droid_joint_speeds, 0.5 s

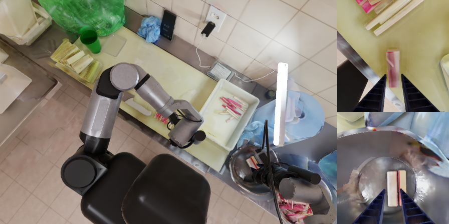R joints 85 -119 -73 -113 -110 45 -128, 337 -326 27, 17 30 -94, 87 -50 0, 31. L joints 71 177 86 -117 97 65 -67, 256 17 33, 0 0 -100, 87 -50 0, 31. Camera 134 15 962, 21 14 -97, 55 -83 0

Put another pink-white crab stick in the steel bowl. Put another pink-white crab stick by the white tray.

[-0.20, 0.16, -0.14, -0.13, -0.06, 0.31, 0.10, 0.69, -0.14, -0.31, 0.16, -0.12, 0.27, 0.16, 0.23, 0.69]
